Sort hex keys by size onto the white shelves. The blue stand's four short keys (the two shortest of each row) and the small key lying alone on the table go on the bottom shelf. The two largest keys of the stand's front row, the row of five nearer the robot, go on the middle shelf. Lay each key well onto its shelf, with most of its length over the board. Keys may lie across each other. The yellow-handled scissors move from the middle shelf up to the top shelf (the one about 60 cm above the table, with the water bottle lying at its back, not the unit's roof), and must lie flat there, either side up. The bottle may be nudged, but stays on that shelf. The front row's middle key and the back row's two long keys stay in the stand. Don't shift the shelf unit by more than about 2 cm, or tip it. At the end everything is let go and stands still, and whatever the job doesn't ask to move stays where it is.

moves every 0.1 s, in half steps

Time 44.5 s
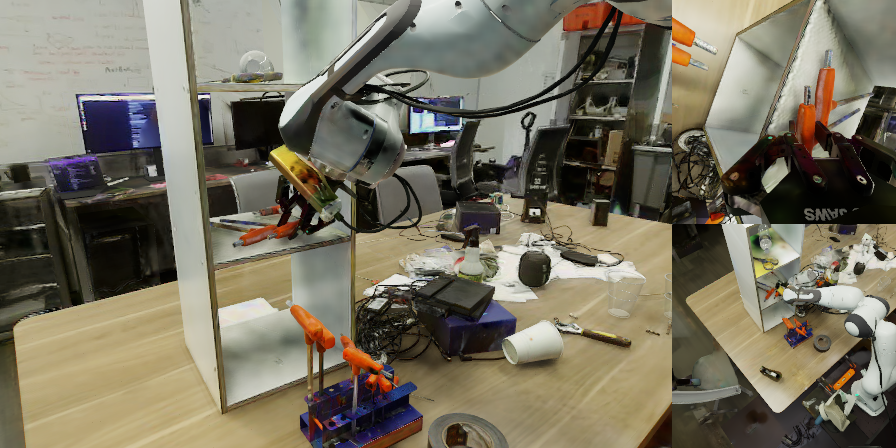C517 R477567455450581532432441543030e569474345

R502500514502504504517
R503502512502504504511
R503506510
R502508507
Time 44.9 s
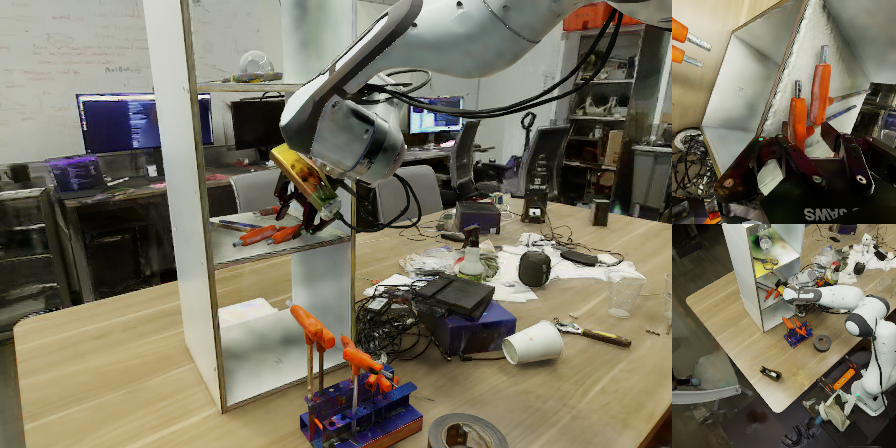C517 R477566456450580533433440543044e569475345

R500508503
R499504502
hold
hold
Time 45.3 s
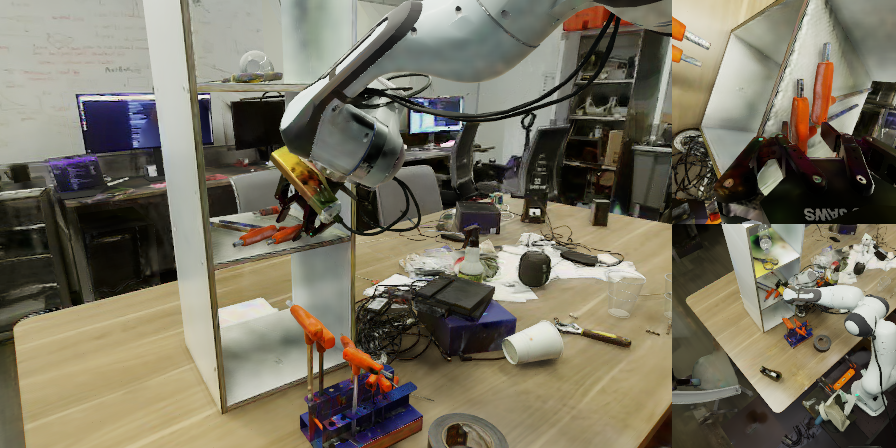C517 R477568457449579534434439544044e569475346

hold
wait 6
R509486492
R516474487
R538456461
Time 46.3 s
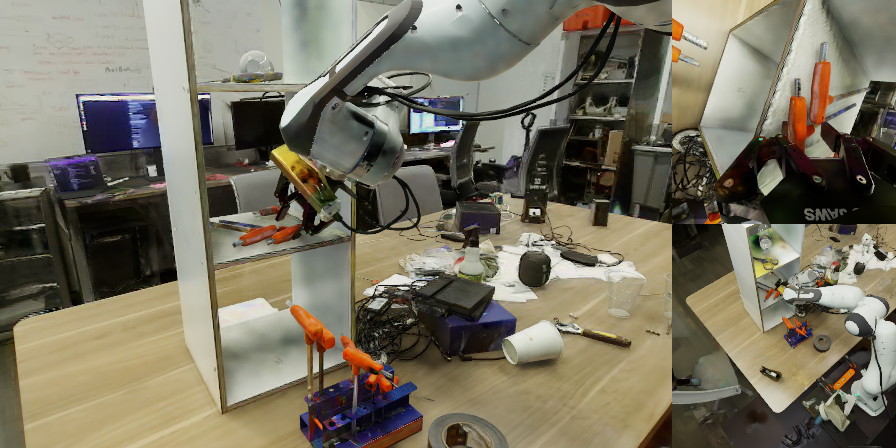C517 R477567457449579534434439544044e569475346

R562440434
R589454397498492493500
R606472369497486488500
R608522369495464471490
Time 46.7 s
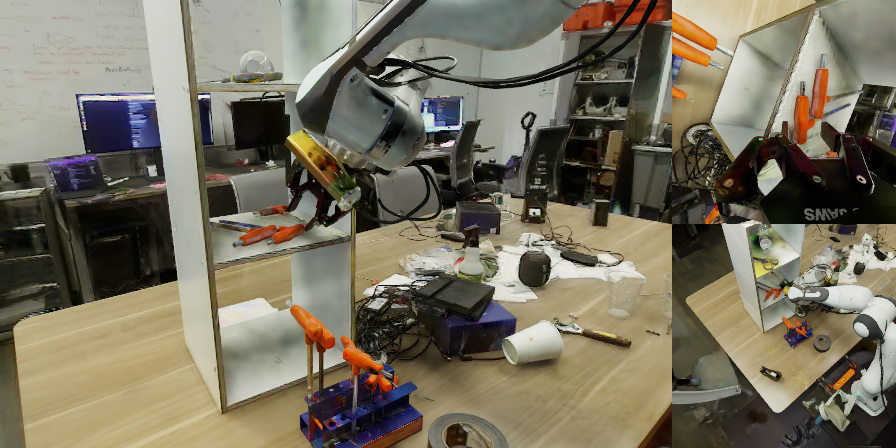C517 R485561448449580532431440540042e575467339

R604564381493446457490
R596596400492428448493
R592612422492420443500
R589620435489414446500
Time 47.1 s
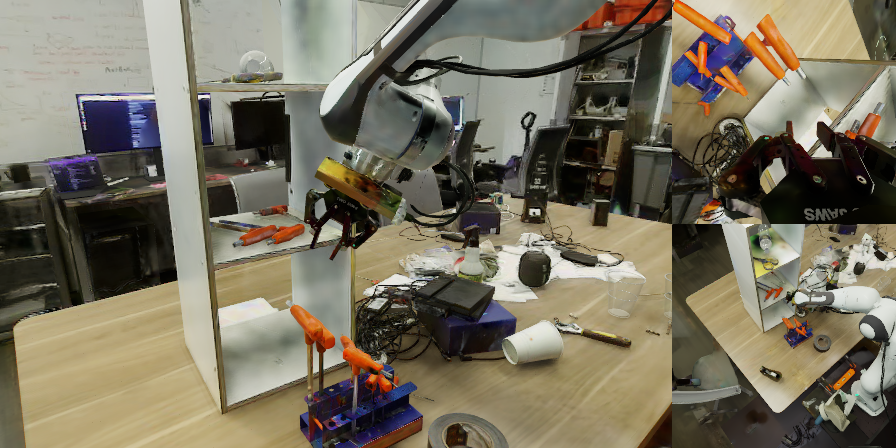C517 R497573433461591513409460513034e579464336

R585622444487410449500
R574624454483412454500
R566624465483416456500
R543612481488440470500
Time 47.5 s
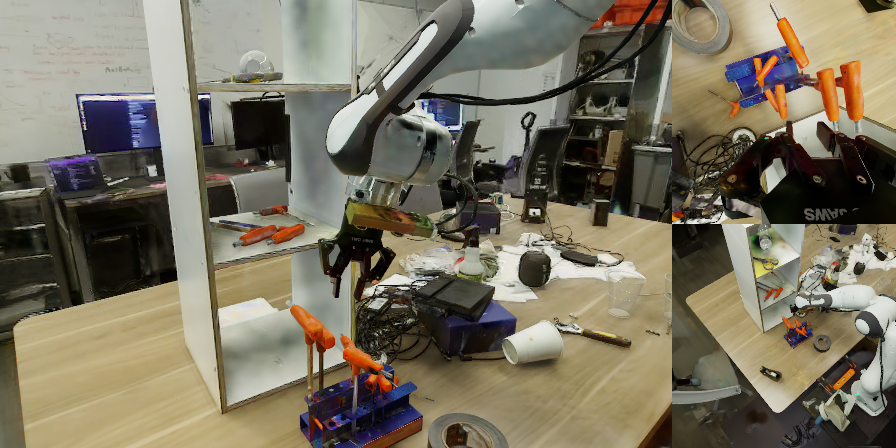C517 R507591424480598493406479474034e577468342

R525602491493464479500
R516568500497482488500
R510536503497490490500
R509510507501496493500
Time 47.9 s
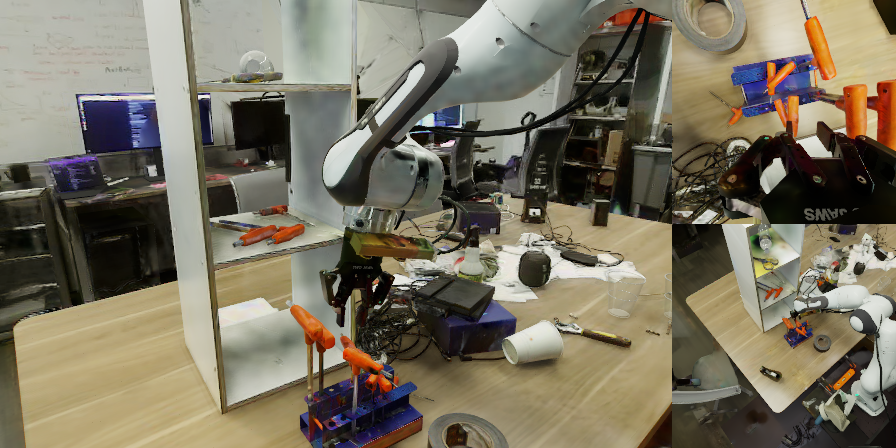C517 R508602423485598488408482465034e575474347

R511498509503496492500
R511498506502498491500
R513500503502498491500
R513500500501500493500
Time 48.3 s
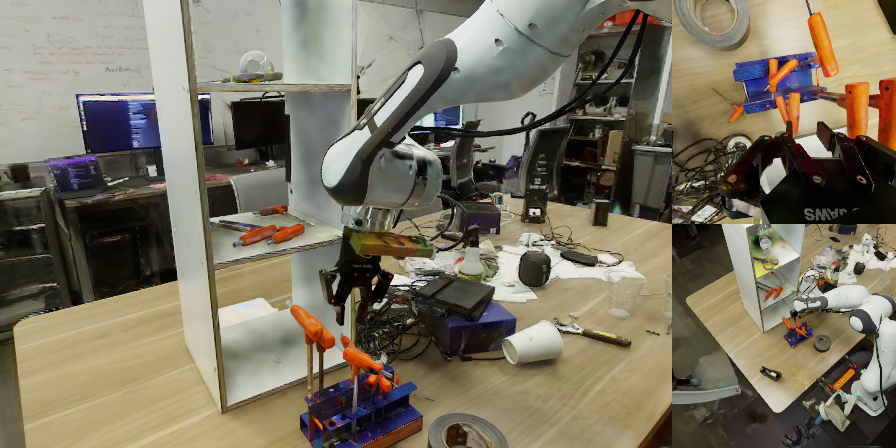C517 R508602424487598489409483463034e575474348

R510500500
R508500499
R504500498
hold
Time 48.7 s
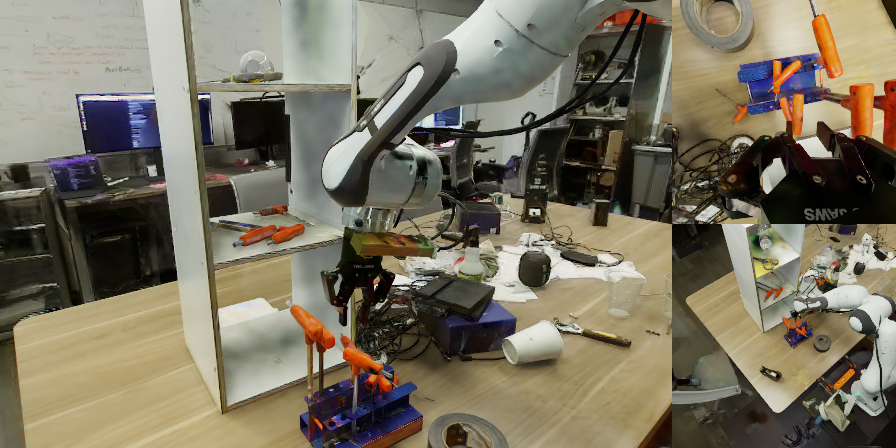C517 R509602424488599489408485463034e574474347

hold
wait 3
R500508500
R500518500
R498540499
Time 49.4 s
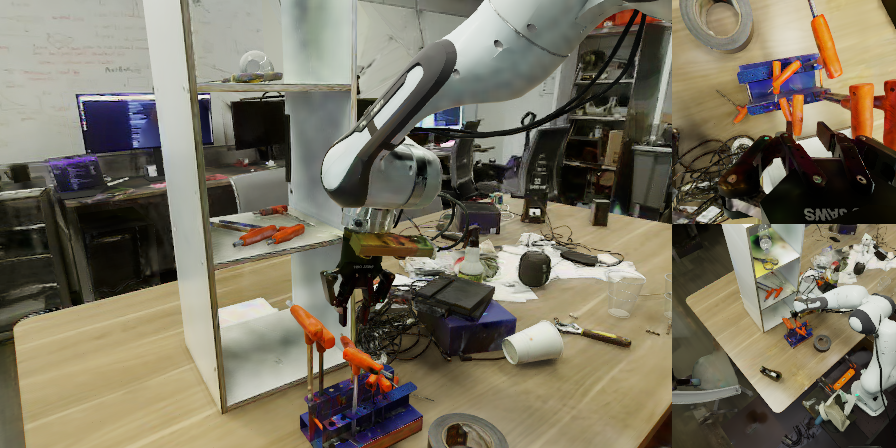C517 R509602423489599489408485464034e574474348

R497562498
R494574498
R490576503
R491562505
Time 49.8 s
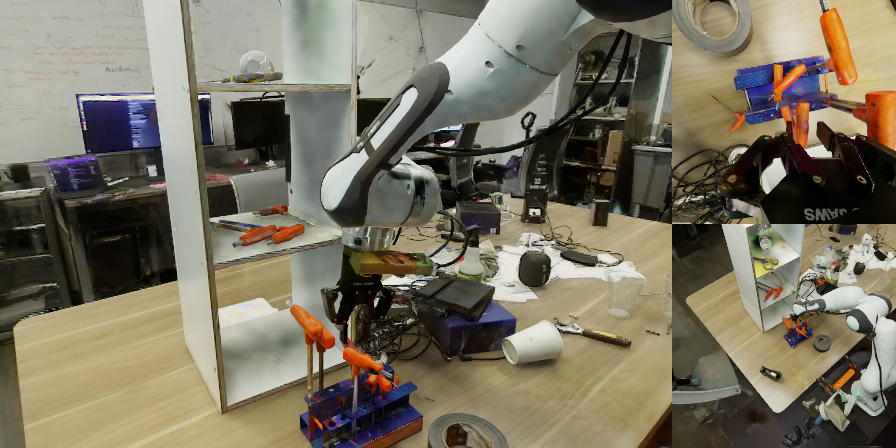C517 R509610422490599487408486464034e573477350

R491544508
R491526511
R490514513
R492508514
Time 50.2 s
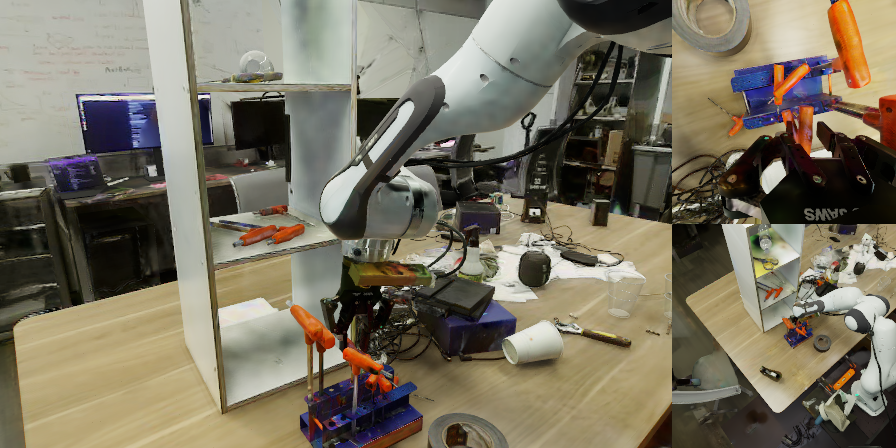C517 R509614421490599487408486464034e572479352

R492508514
R493508509
R496508505
R498506503502500501466
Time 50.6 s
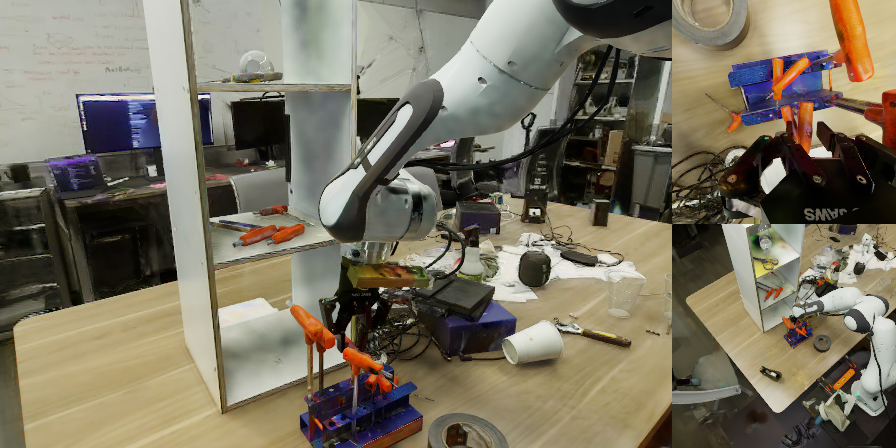C517 R508615423489599489408485464032e572480352

R499502502500498500466
R501502498500498500469
R501502496499498502478
R501502496497498500481
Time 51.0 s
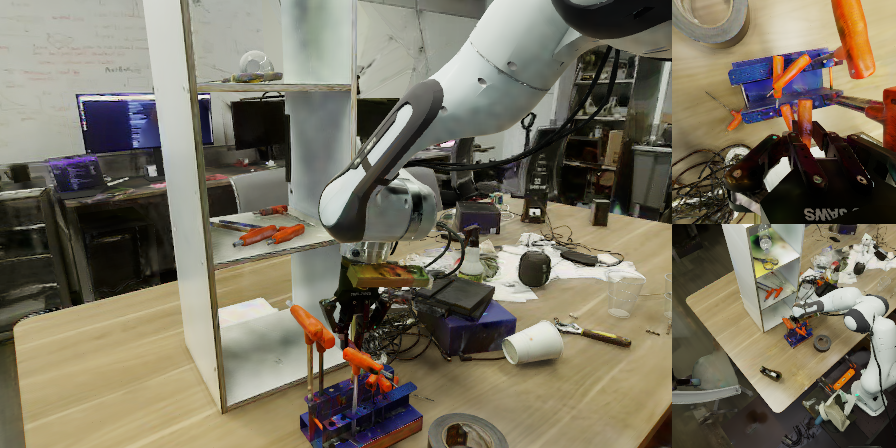C517 R508615423489599490408486464019e572480352

R501502496497500500481
R501502496497500500481
R501502496
R501502496
R501502496
R501502496
R505494491
R508486486
R512470481
R517452475496500499490
R517434475
R517416475
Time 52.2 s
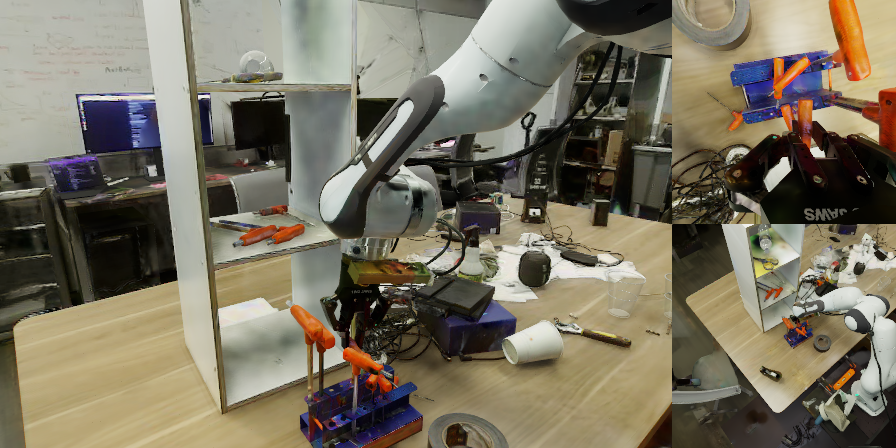C517 R509613423489599489408486464019e572479351

R515404478
R512400479
R510398480
R510402480
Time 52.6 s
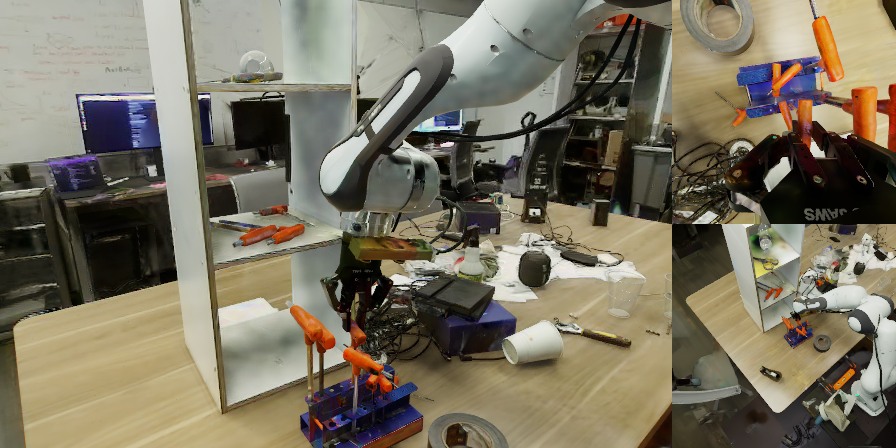C517 R509602422490599488408486463019e574474347

R509402482
R509402482
R508388483
R508376483
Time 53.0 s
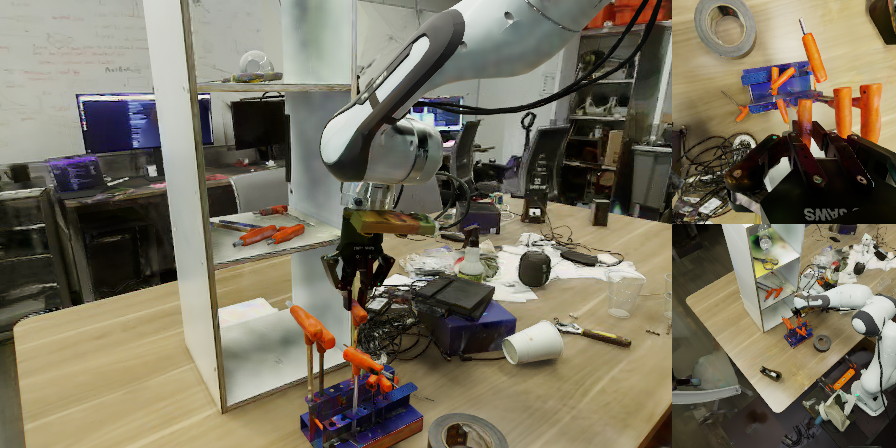C517 R510591422490599487409486462019e576470343

R507378485
R504388488
R503420490502506501490
R502448491500506500490
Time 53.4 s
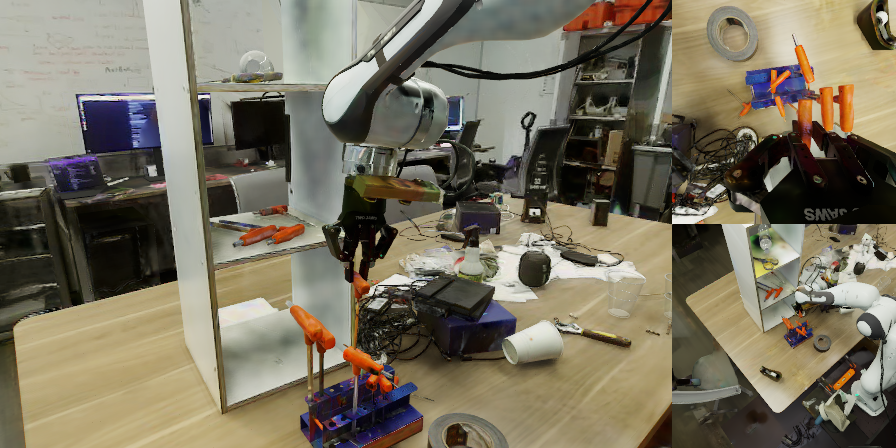C517 R510579421490599488409486461019e578466338

R500468490500506500490
R501478493499508502490
R499478494500508500490
R499478494502508501490
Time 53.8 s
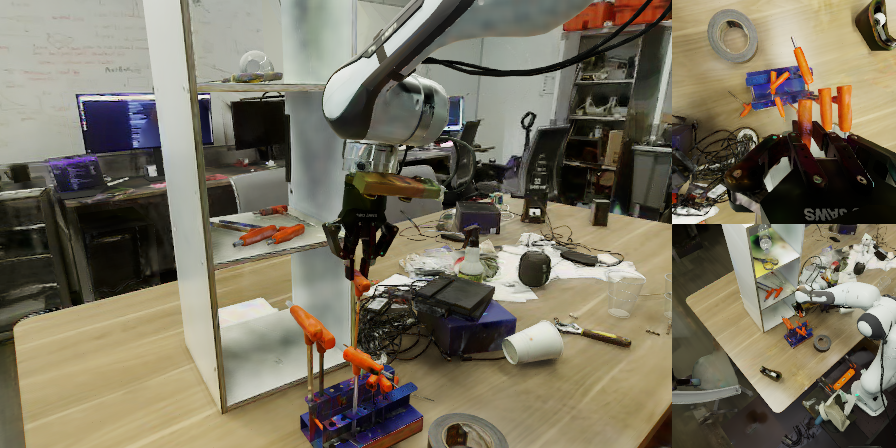C517 R510578421490599487408486462019e579465337

R499478494
R502480494
R503488492
R505496494
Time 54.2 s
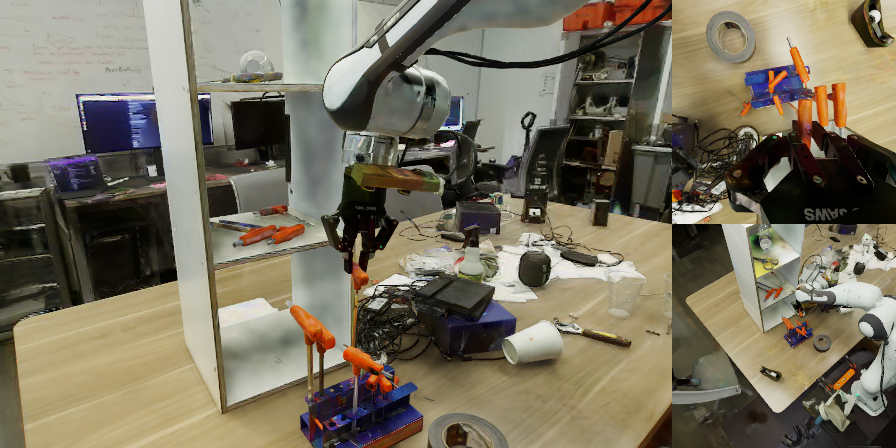C517 R510575421489599488408486464019e579464336

R505504494
R502506497
R501504498
R499502502
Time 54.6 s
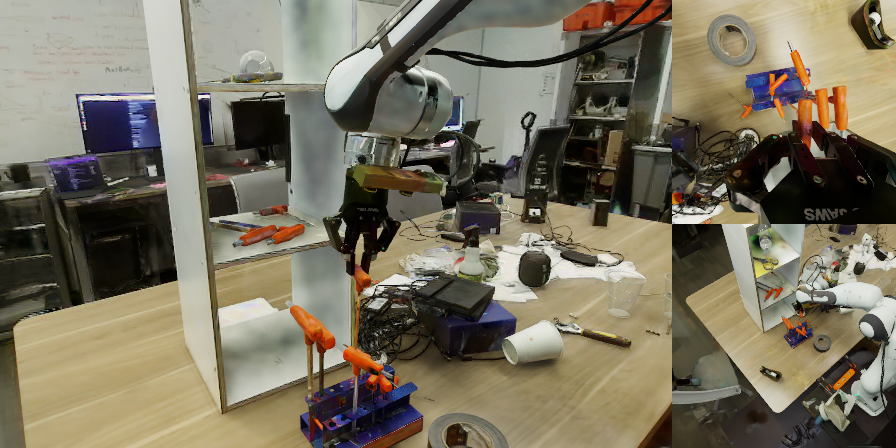C517 R511575420490599488408486464019e580464336

R498500503
R498500503
R498500503
R498500503
R498500503
R498500503
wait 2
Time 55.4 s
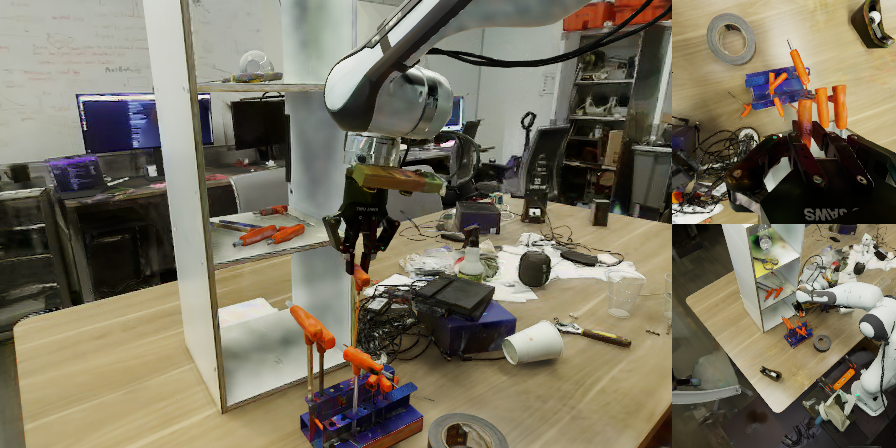C517 R510575420489599488408486465019e580464336

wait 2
R493504509510486497490
R487506520521472496490
R475508539542446492490
R466512552558428487490
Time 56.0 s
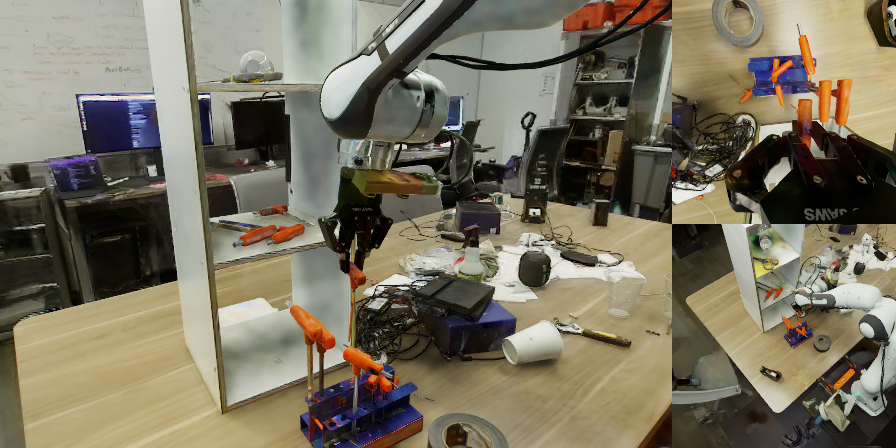C517 R507576424491600500414492450019e579464335

R460512557568416485490
R457512558571410484490
R461518559571408484490
R469526562570408486490
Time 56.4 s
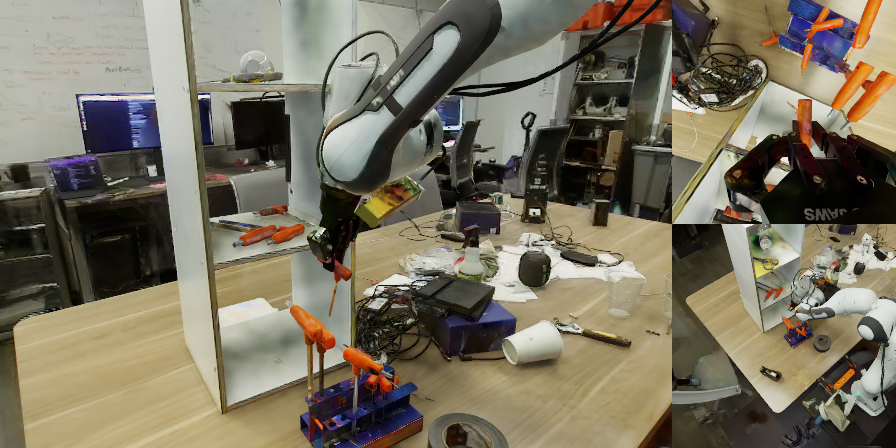C517 R500577433489594532444521420018e577464335

R478552567564408490490
R481576569560408491490
R489614573554408496490
R493642573547408499490
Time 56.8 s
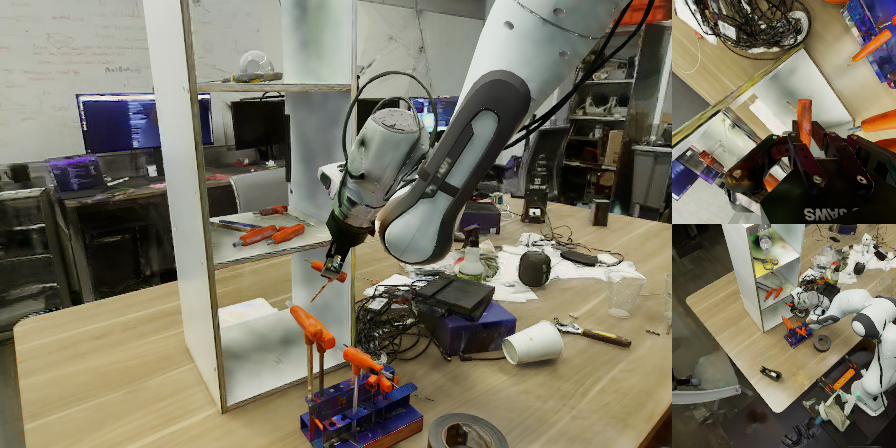C517 R498585442469580551482548414019e575471342

R495668575540408501490
R491680582539408503490
R472670590530424504490
R453656595526440505490
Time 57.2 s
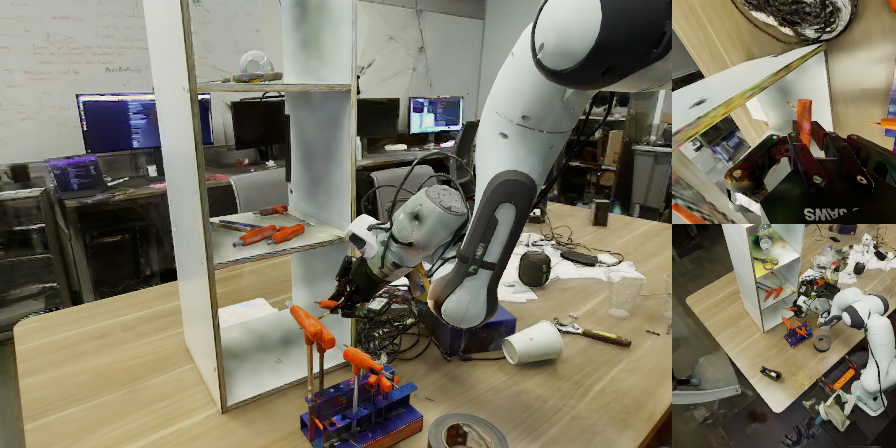C517 R500609449448573545516560422019e576491362

R427628593519462505490
R411604590515478507490e567700586
R425592573510490503490e544670557
R446586559509496502490
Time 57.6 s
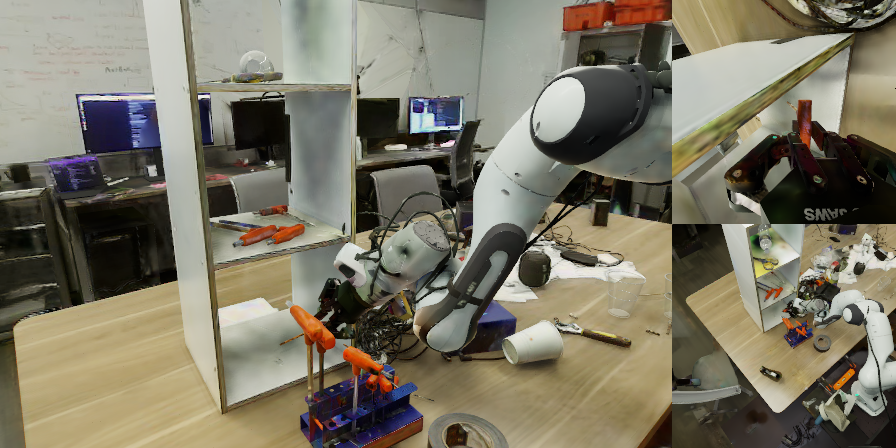C517 R491621456441570541524563427019e584512374

R476588547507498501490
R492594537507500498490
R496588525505500497490e481590505
R498586516507498495490
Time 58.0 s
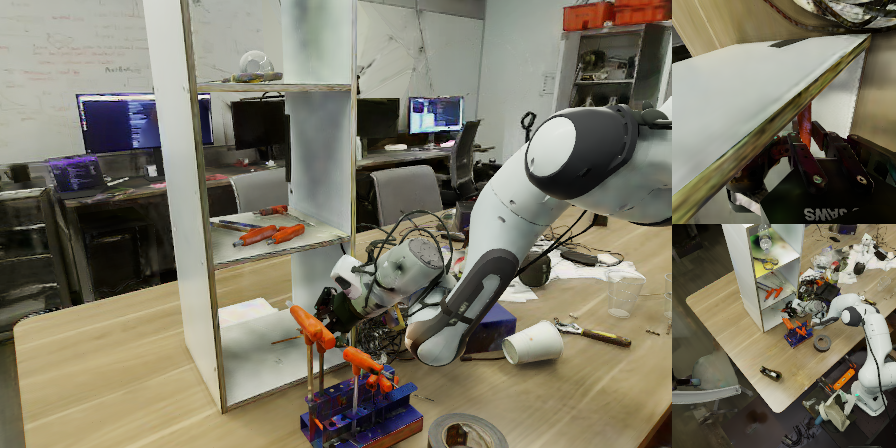C517 R488629461439567542521565427019e585524376

R498574509505496494490
R499564504503498492490e483548499
R500554503502498491521
R500548500502498491521
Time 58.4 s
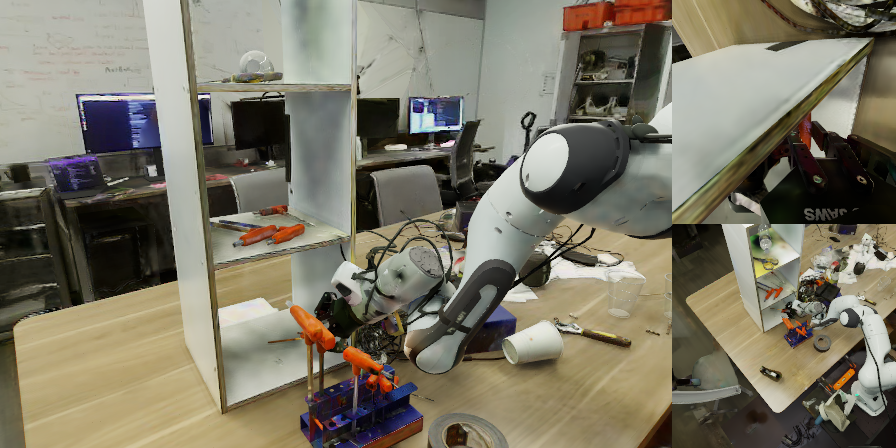C517 R488632461438566543521566428023e584528377

R501548498502498491521e487528497
R503540502503498492514
R501530506503500492506
R499518507
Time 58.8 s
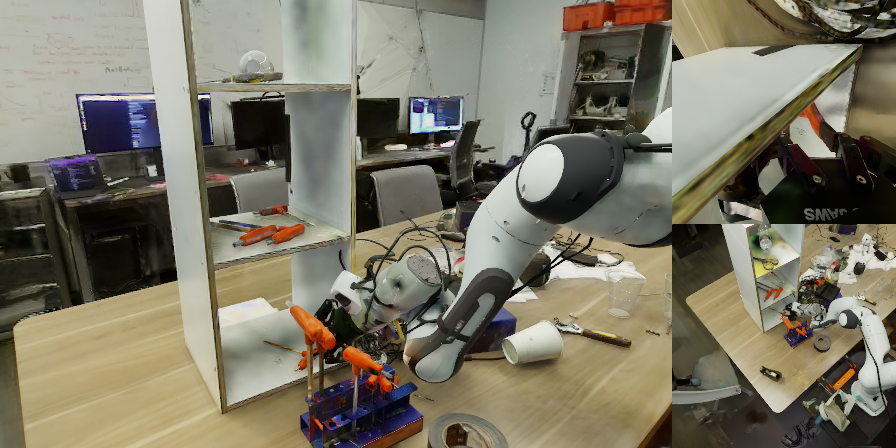C517 R488637461440568542524566428040e583531377

R497504508e493506499
R496496505e500502500
R503494502e509500502
R507500495e512500501
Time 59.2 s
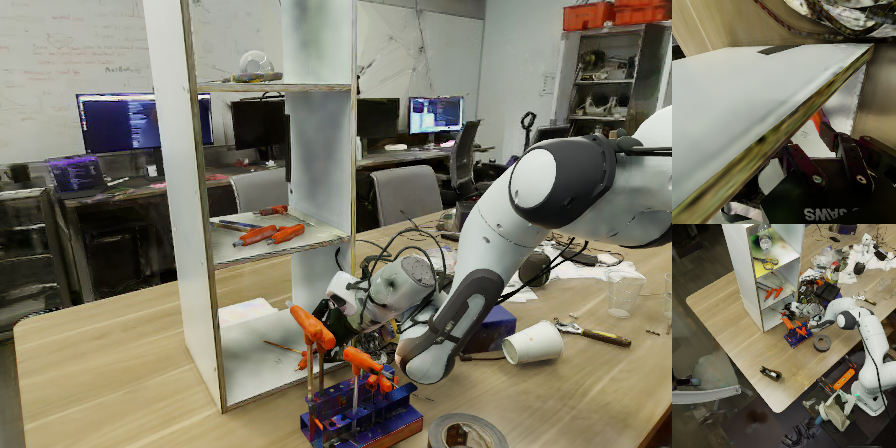C517 R487637462441568544524567430040e581531376

R508502493e513500503
R508500493e513500503
R506500492
R507498495
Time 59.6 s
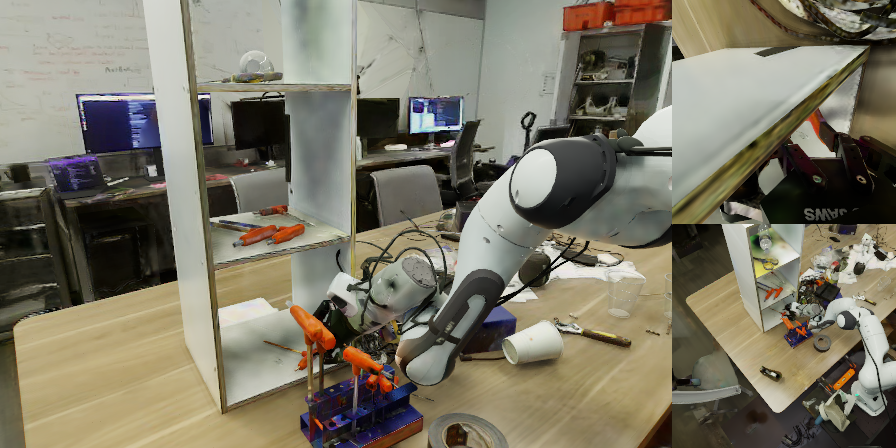C517 R487638462441568544524566429040e581531376

R504496495e512500501
R502494497e510500503
R500492497e509500502
R498492499
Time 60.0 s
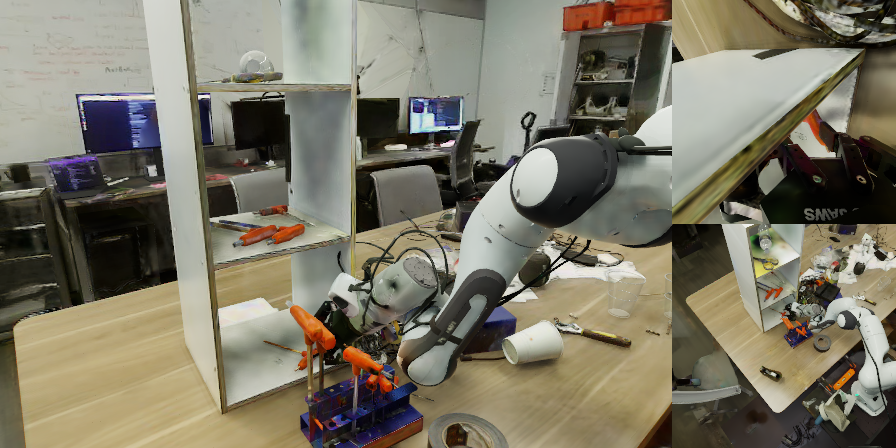C517 R488638462441568544524566429040e581531376

R497492498e509502502
R497496498
Re509506502
Re509510502
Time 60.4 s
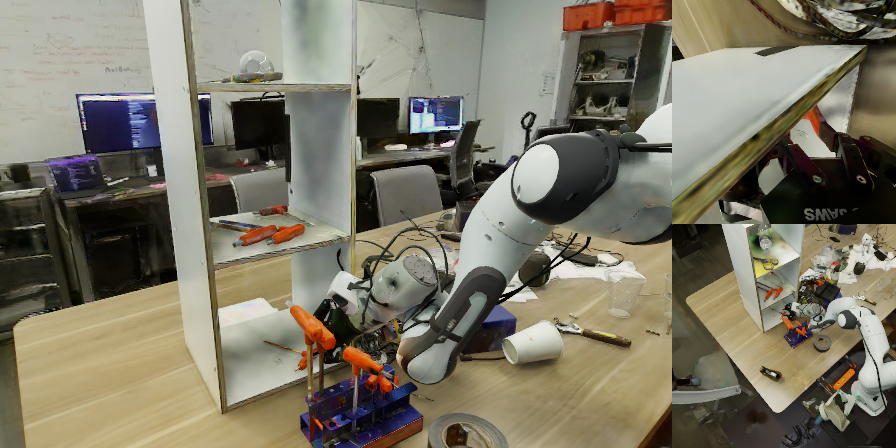C517 R488637461441568543524566429040e581530376

Re509510502
Re506510502
Re506510502
Re506510502
Re506510502
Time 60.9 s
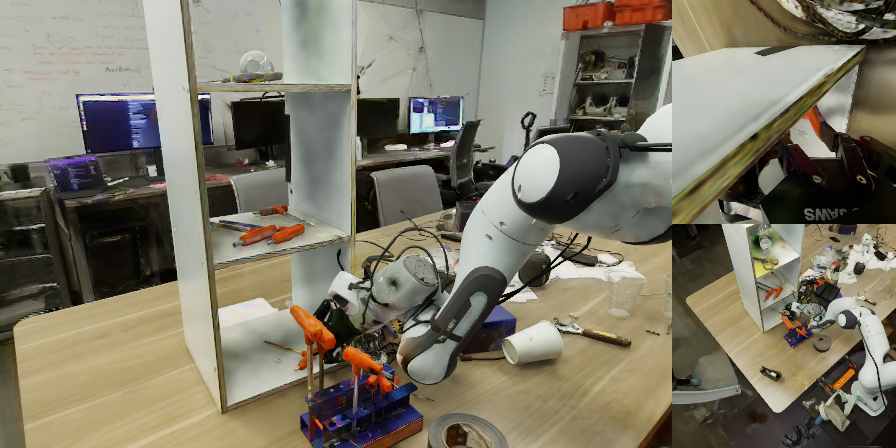C517 R488637461441568543525566429040e582530376

R504488498e504488501
R509476495e501472498
R521448483
R529420472
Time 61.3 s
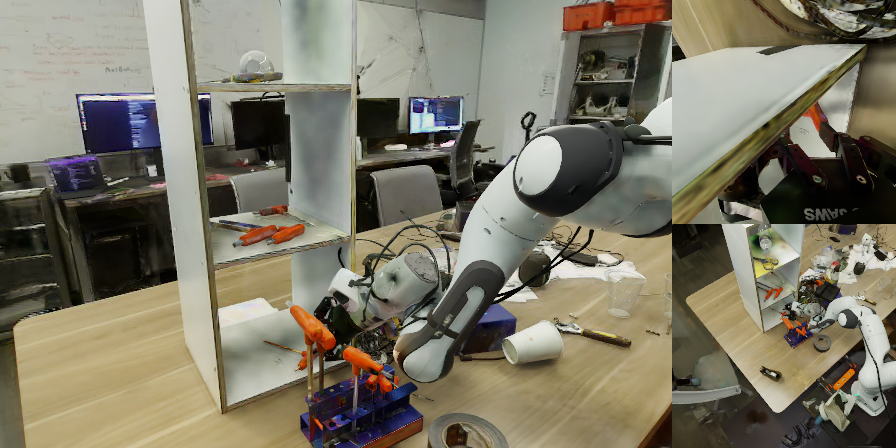C517 R488634461441568543524566429040e582526376

R547392460
R561376451497504498500
R565380427485522490491
R566390407474540485491
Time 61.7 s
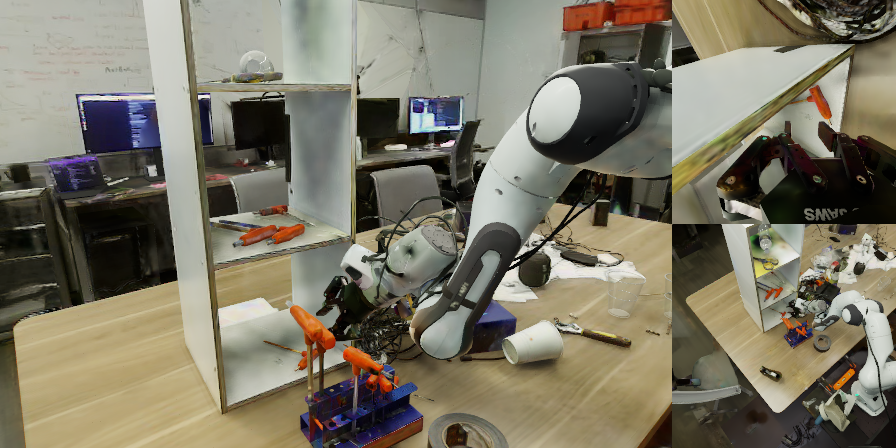C517 R495620456442569544522565427034e581507371

R560408385460562479494
R556422371450578473500
R558430378441586474500
R563432391438590479500
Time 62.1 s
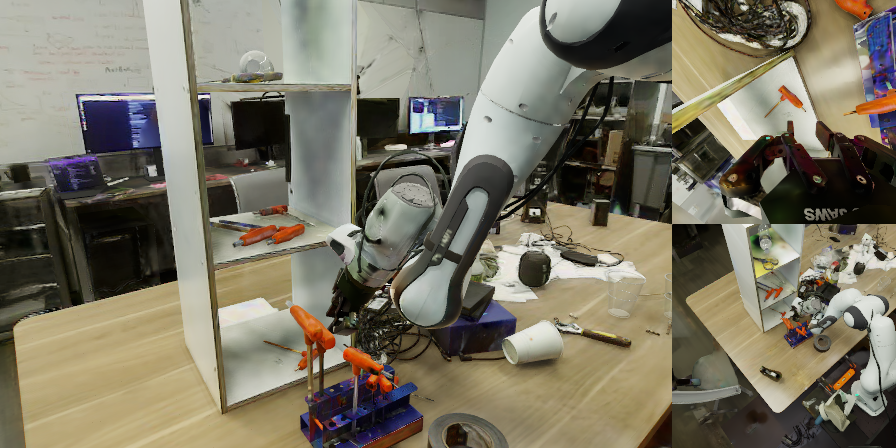C517 R500611440467586540500542409031e575484357

R569436419434590486500
R569444445431588494500
R563452463429586500500
R553456475428586504500
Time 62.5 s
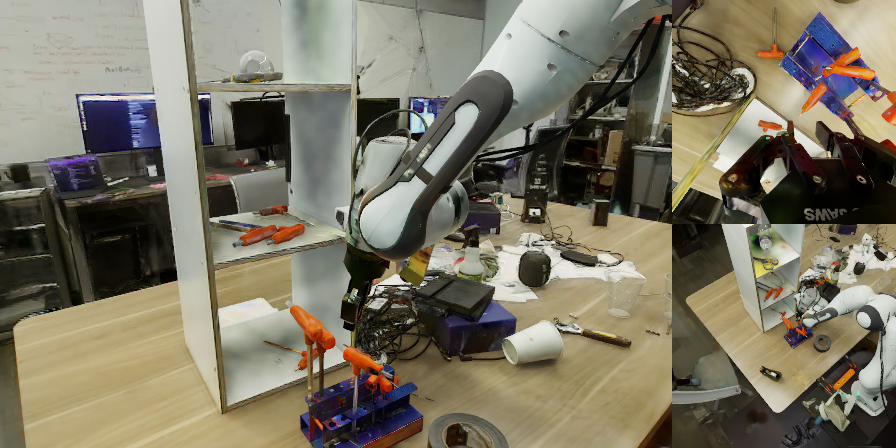C517 R509604429485597519466513407031e582473349

R537464486432584505500
R523470493437580506500
R502502501455560505500
R482536506473540505500
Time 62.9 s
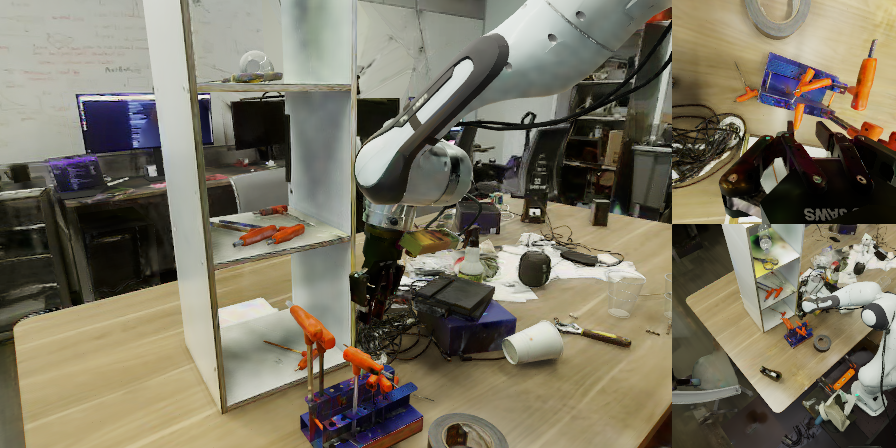C517 R517601423486599490434484427031e587472350

R473542515486524504500
R472532516492516504500
R473514525498512503500
R476500530500512503500
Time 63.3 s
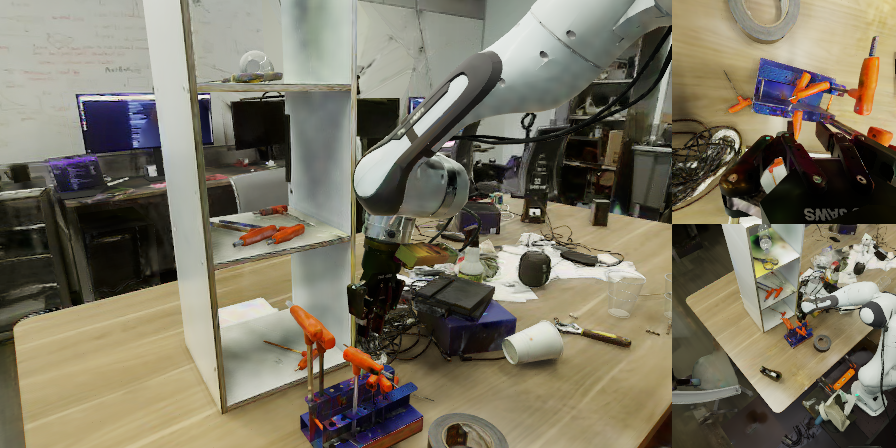C517 R517606421485598486431480431031e587475353

R478494531502512504500
R479494530502510501500
R483498525502508501500
R488502516
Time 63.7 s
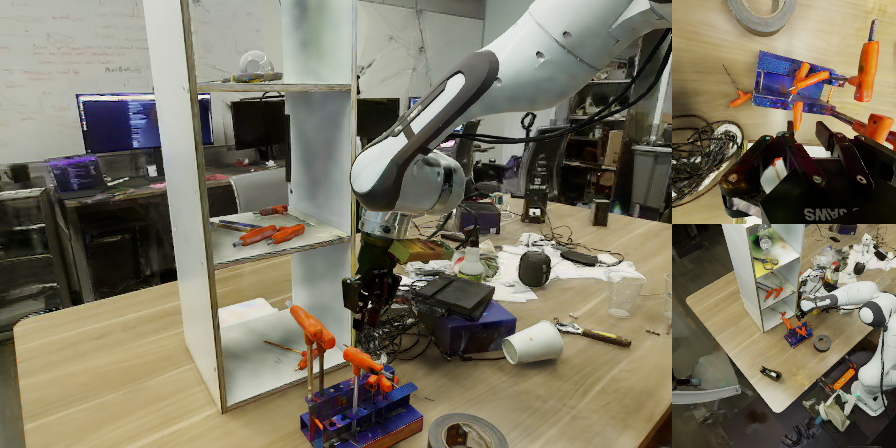C517 R514605424484598487428479433031e587476354

R494506508
R502506504
R506502502
R507500501
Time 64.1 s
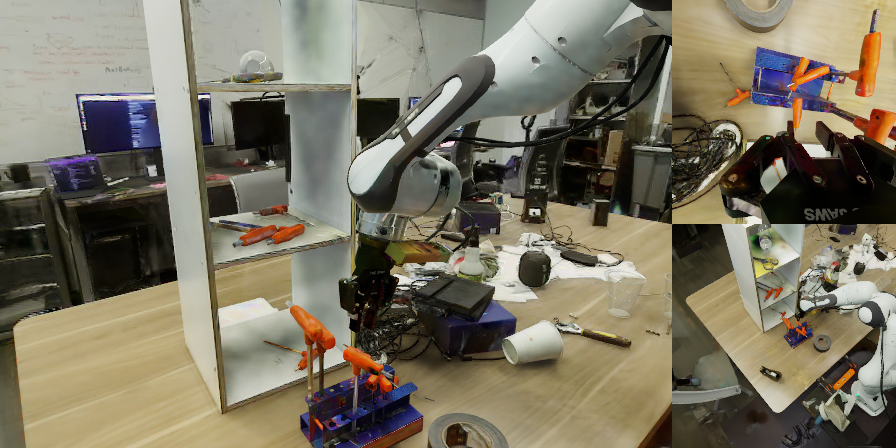C517 R513606425483598487428479434031e587477355

R507498501
R506498499
R504498498
R504496498
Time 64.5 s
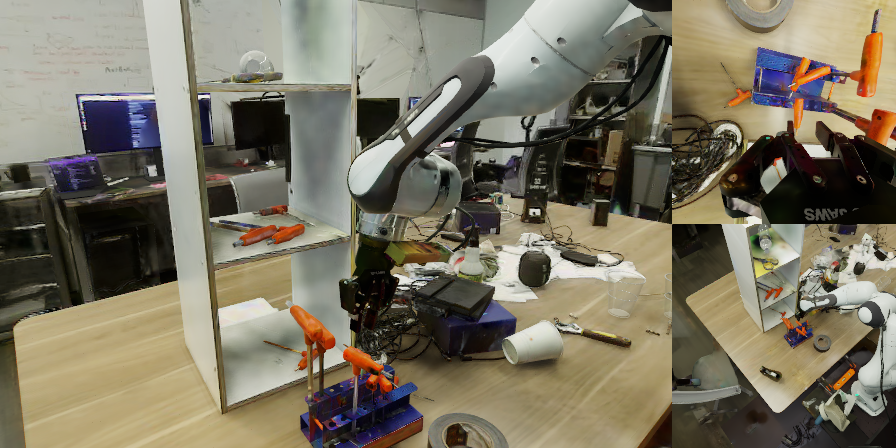C517 R513606425483598487428479434031e586477355

R504496498
R506496499
R506496499
R506496499
R504496498
R504498498
R502500497
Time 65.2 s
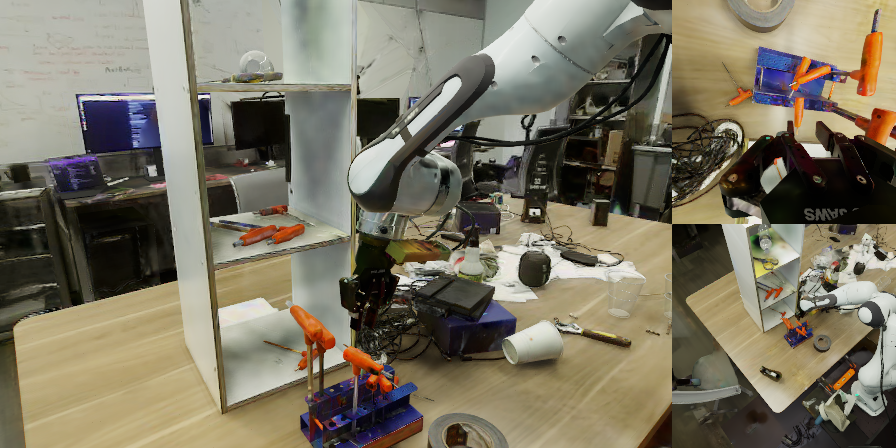C517 R514605426484598487428479434031e586477355

R504502495
R504502495
R502502497
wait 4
R498508499
R497518498500502500500
R494540495499504502500
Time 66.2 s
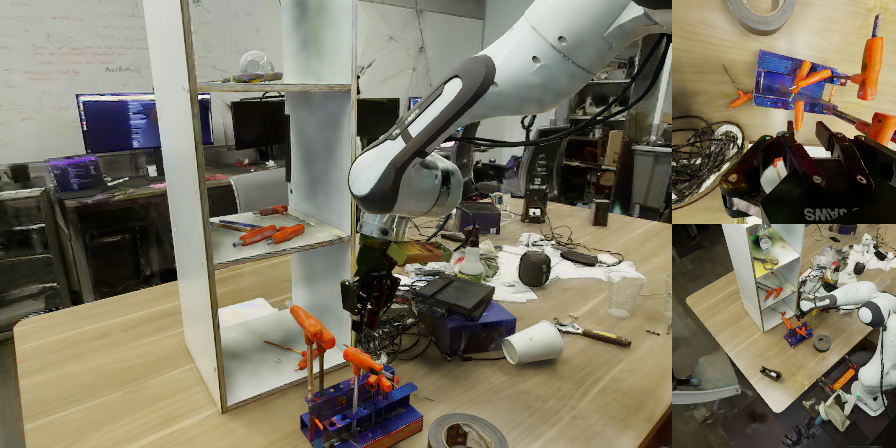C517 R514606425484598487428480434031e586477355

R489560494500506503500
R484572498502508504500
R479578501502508504500
R478566505502508504500
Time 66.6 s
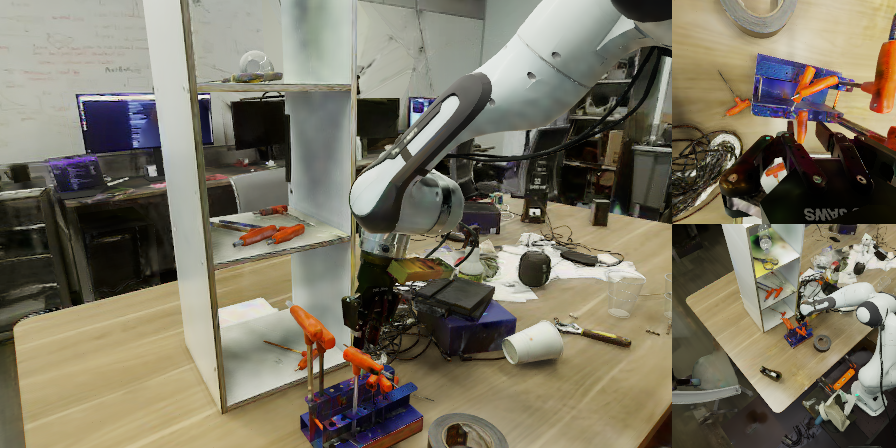C517 R515614422485598486427480435031e585479357

R478550508502506504500
R480532512503506502500
R482520514503506502500
R482514516503506502500
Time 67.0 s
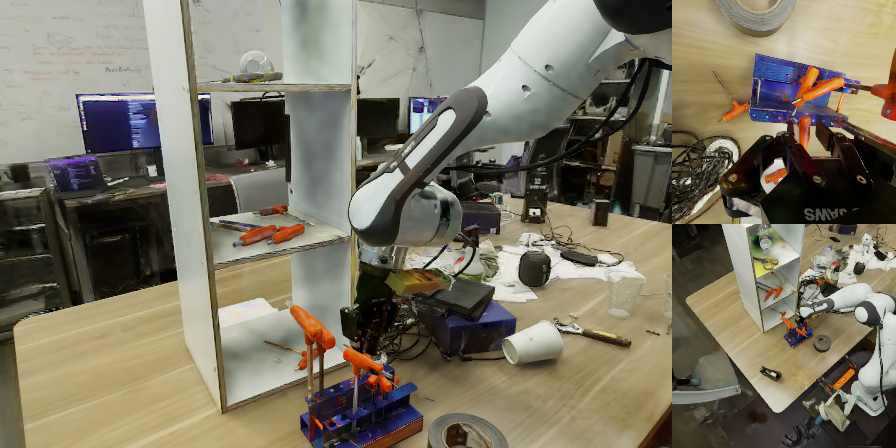C517 R514617422485598486427480435031e585481358

R482512516502504504500
R483512515502504504500
R485512516502504504500
R484512513502504504468
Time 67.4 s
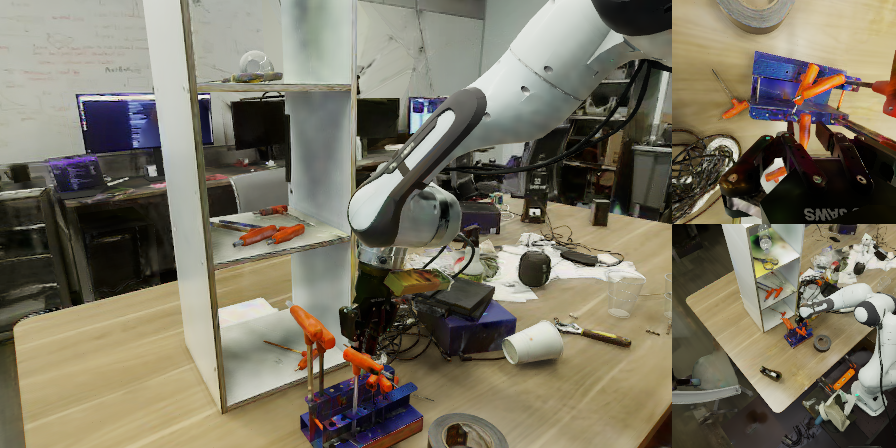C517 R513618423484598487426480436030e584482359

R487512510500504503468
R491508505499502502472
R493504502500500500480
R497500500500500500485
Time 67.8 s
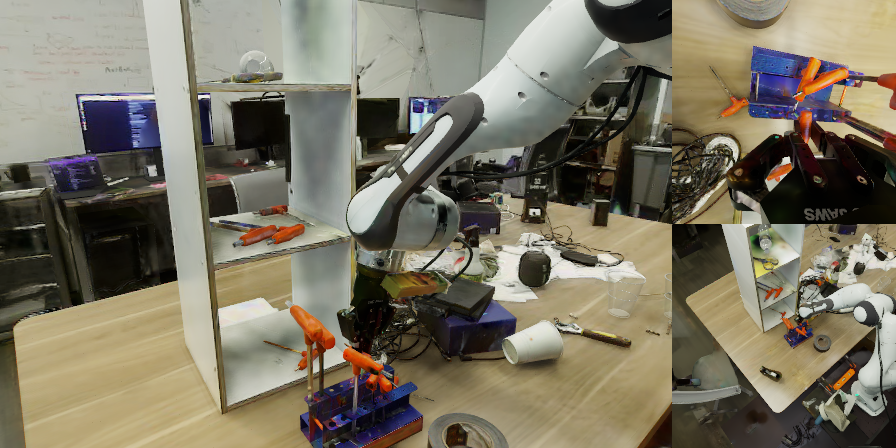C517 R512619424483598488426480436014e584483360

R497500500500500500485
R497500500500500500485
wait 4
R501492496
R505484491
R510468485497500500490
R515452478
R515432478
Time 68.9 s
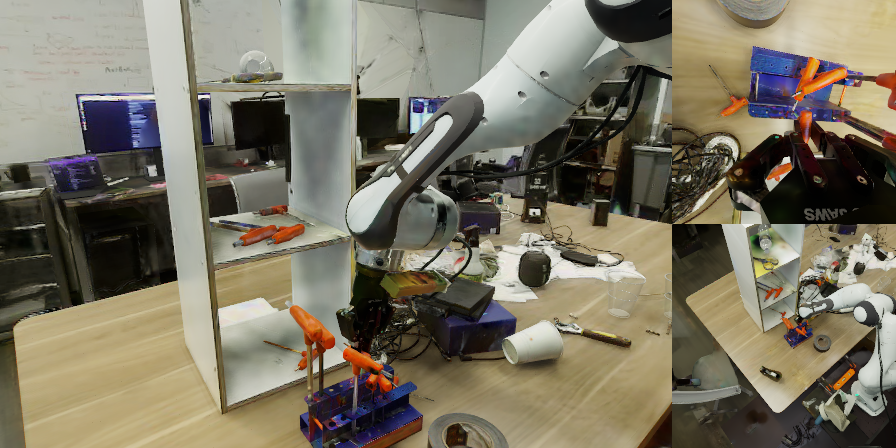C517 R512618424484598488426480436014e584483359

R515416478
R516406477
R517400475
R518400474
